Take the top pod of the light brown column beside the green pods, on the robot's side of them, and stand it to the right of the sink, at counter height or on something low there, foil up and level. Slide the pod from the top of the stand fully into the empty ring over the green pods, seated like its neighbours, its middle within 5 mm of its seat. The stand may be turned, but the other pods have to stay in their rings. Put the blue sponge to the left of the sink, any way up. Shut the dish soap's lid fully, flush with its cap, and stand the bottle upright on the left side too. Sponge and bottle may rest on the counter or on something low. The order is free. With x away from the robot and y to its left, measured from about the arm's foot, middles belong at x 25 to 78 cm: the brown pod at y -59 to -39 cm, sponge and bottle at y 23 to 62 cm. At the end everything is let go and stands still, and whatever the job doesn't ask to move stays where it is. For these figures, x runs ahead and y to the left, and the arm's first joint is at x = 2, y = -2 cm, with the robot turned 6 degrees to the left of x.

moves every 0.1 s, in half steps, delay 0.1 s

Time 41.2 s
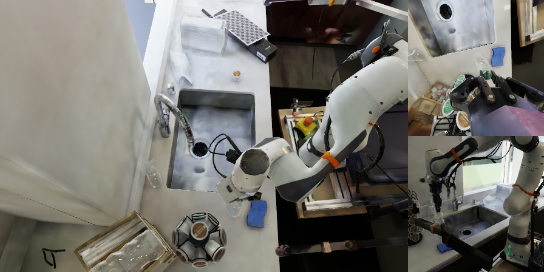C563 R527739305500600501595500469033e627634361

R503502500498498499527
R503476500500498497517
R503450500500498497508
R499398494503486497505
R496354489503472497505
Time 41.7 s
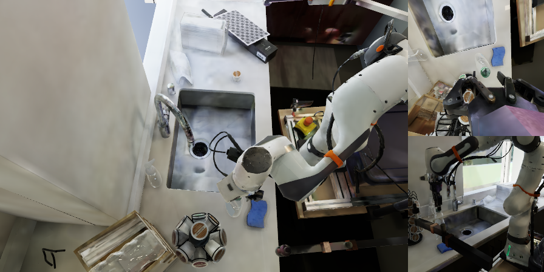C563 R527733305499600502595502469065e629634361

R490334484507452498505
R484336482510438498500
R475352477513430497500
R467368474514426496500
R450392463517424495500
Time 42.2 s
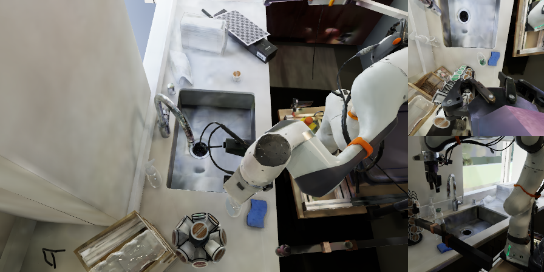C563 R527702303495600507600505502070e631634361

R436410451518422497500
R420436433520424498500
R409454419520424498500
R396474406520424501500
R386490396520426501500
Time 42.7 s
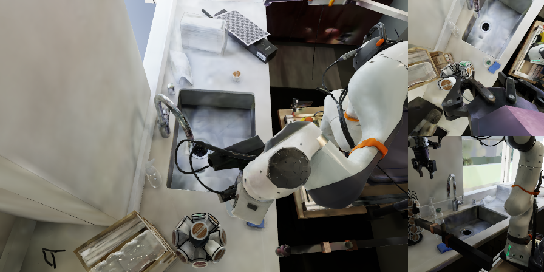C563 R518687295485597517590506543070e620635359

R379502389519428502500
R374512386519428502500
R385516394514436501500
R398516407513446500500
R429514438508464496500
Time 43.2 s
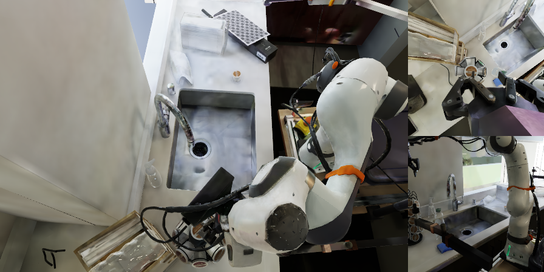C563 R498686276468592522560503580070e599642352

R455510464502480494500
R474508481499490492500
R481504492498494493500
R487504494499494494500
R489508494499494494500
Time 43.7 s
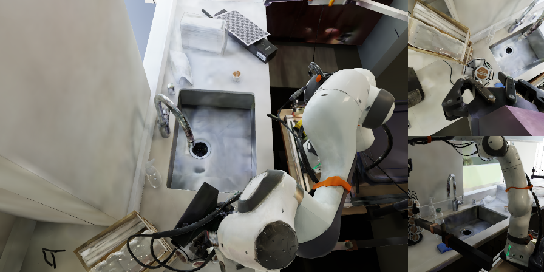C563 R494686272466592520555501584070e592647348

R489510494499496494500
R490510497
R493506499
hold
hold
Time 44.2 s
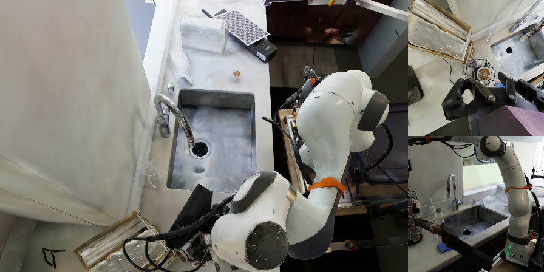C563 R492688271469593520553500585070e590649347

R503496503
R503496503
R502498504
R501500506
R501500506
R502500504
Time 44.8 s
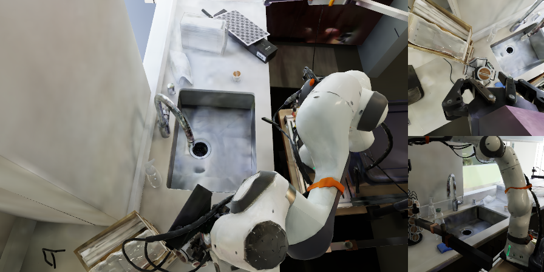C563 R492687271469593519553500585070e589649347

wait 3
R499516504
R498530506
R496546505
R494556501
R496552499
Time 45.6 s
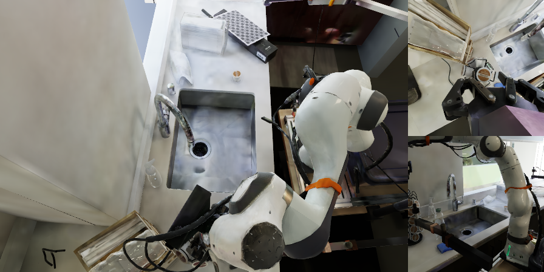C563 R492692272469593521552498585070e589649347

R498542499
R501526498
R504512498495504503500
R504504495495504503500
R504502495495504503500
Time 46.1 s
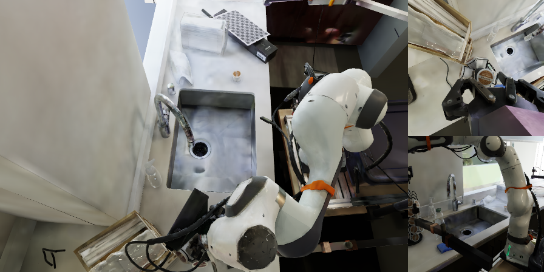C563 R491697273469593521551498586070e589648349

R503504493496504502500
R503506493496506502500
R502506494494504501500
R501504496
hold
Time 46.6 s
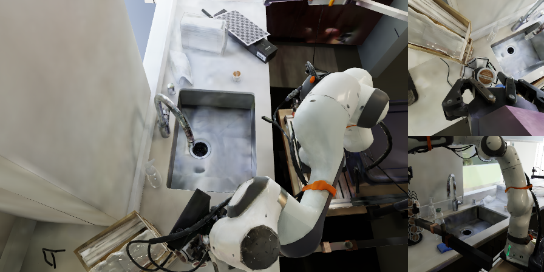C563 R492698272468593520552500585070e590648349

hold
hold
hold
hold
hold
R500500500502500501460
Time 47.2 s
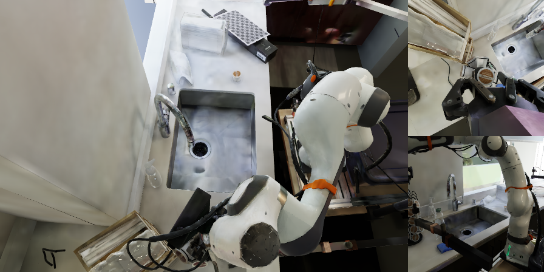C563 R492697272468593519553500585070e590647349

R500500500502500501460
R501498498502500501460
R500498497500500500460
R498498499500500500460
R498500499500500500460
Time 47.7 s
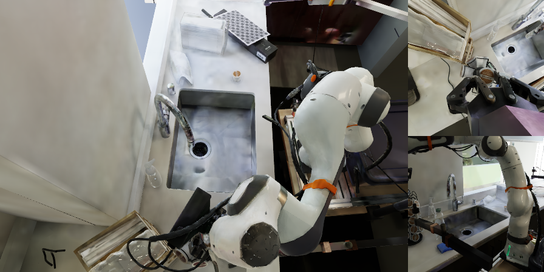C563 R492697272468593519553500585044e591647349

R499476502498502499460
R500454503498502499460
R500452528485514490490
R500460554474526481490
R497476580463536473490
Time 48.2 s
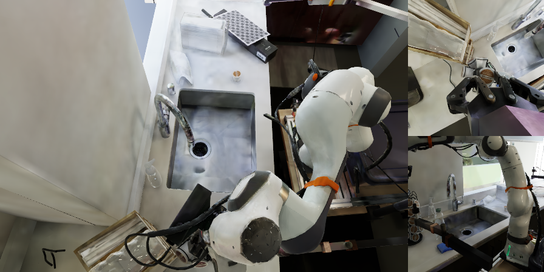C563 R492693274471594516557504582044e591646352

R492488599458542469490
R494500600455544469490
R496508597455546469490
R502516584456546472490
R507522575456546472490
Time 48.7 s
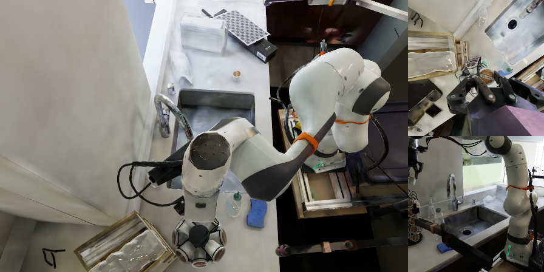C563 R489691290491599495577511563044e593643360

R510532557456546472490
R512542546457544470490
R511556527457544470490
R511566512457544470490
R511572499460542473490
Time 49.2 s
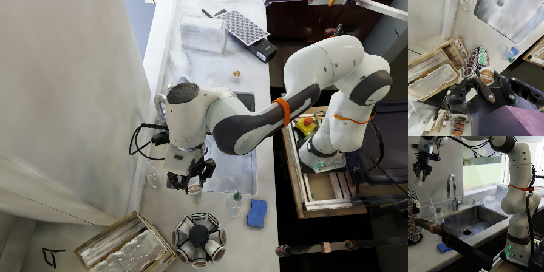C563 R489697300504594466594509534044e598640368

R513574493462540474490
R516574487474528481490
R517572485483518489490
R516548487494508495490
R514522488
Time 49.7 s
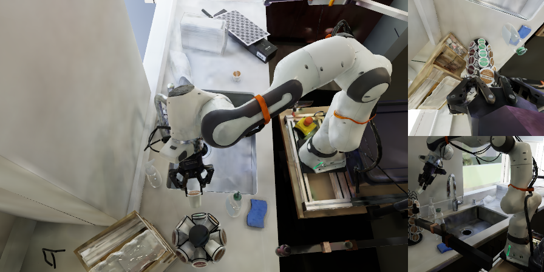C563 R489713300507584446599499511044e599640370

R513502490
R510492490
R510492490
R509494489
R508496491
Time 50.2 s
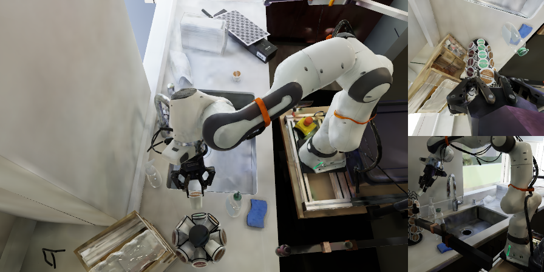C563 R490713300506584446599500511044e599639370

R506498492
R503500497
hold
hold
hold
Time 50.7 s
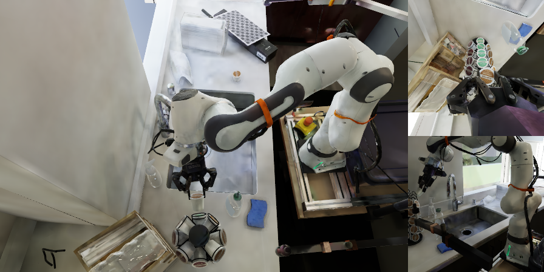C563 R491713299507584446599500511044e600639370

hold
hold
hold
hold
R498502496500498500490
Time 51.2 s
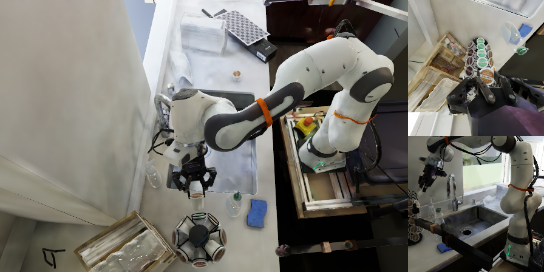C563 R491713299506584446599500512044e600639370

R496504492500496500490
R496508486
R497512482
R496516479
R495518478
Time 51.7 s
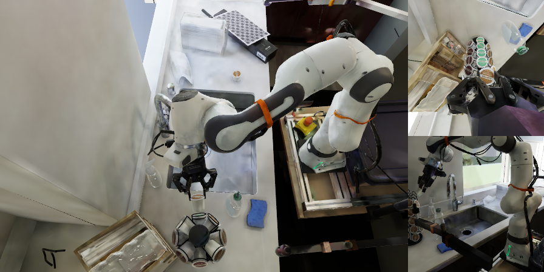C563 R491714297507584446599500513044e599639370

R493520477
R494520475
R494522475
R494522475
R495518481
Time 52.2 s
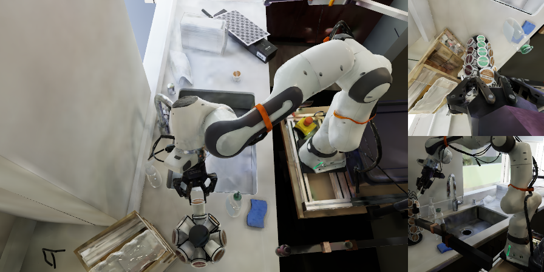C563 R492716294508583445599500514044e598640369

R493512487
R492508491
R492506494
R492506494
R492506494
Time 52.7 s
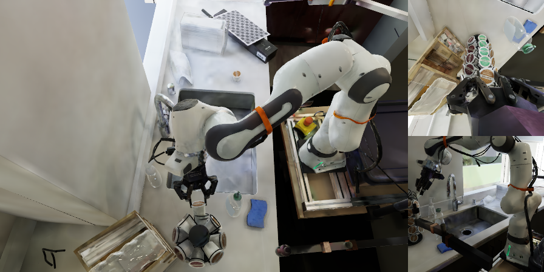C563 R492717293508583445599500514044e598640369

R492506494
R494506498
R494502501
R493498502
R493496502
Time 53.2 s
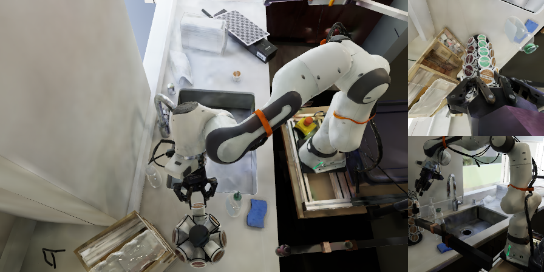C563 R491718292507584446599500514044e597640369

R496494502
hold
hold
hold
R503500500
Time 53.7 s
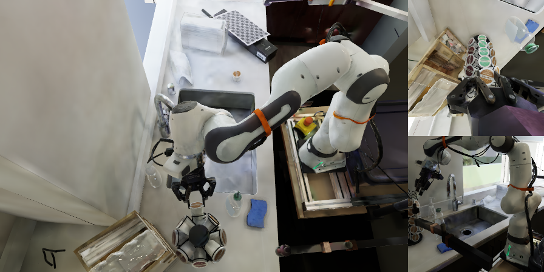C563 R490718292507584446599501513044e597640369

R504500501
hold
hold
hold
hold
hold
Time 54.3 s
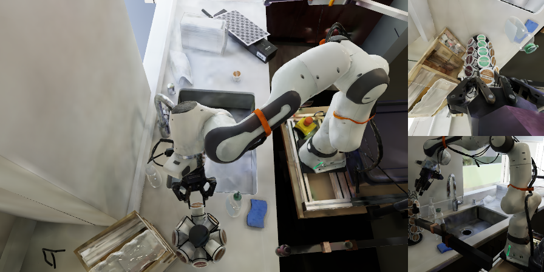C563 R491718292507584446599500514044e596641369

hold
R500504497493498499490
R501508493486498499490
R502510488478496498490
R501514486473496499490
R503516487473496499490
R503518487474498500490
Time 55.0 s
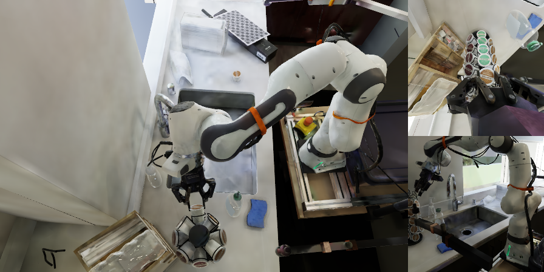C563 R491719290510579440599499514044e595641370

R506516487482498501490
R507514485487498503490
R505512484492500504490
R505510481493500505490
R503508484493500505490
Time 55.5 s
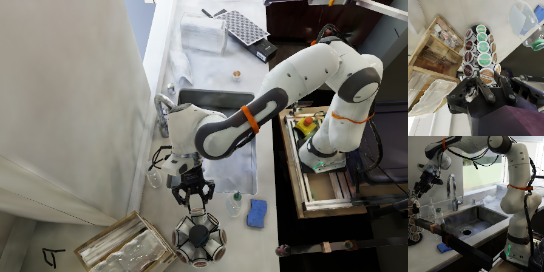C563 R491721288512574434599497515044e593642371

R502508488495500506490
R500506490495502506490
R499506492495502506490
R501506493495502506490
R501506493495502506490
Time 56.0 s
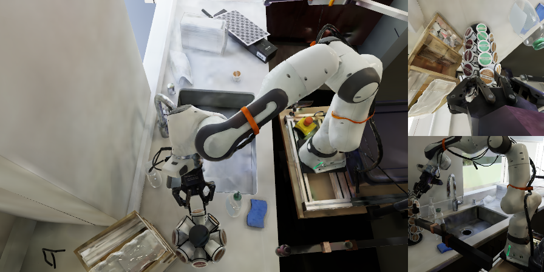C563 R491721287512574434599497515044e593642371

R503506497496500505521
R505504497497500503521
R506502499499500502521
R504500501500500503513
R500492516
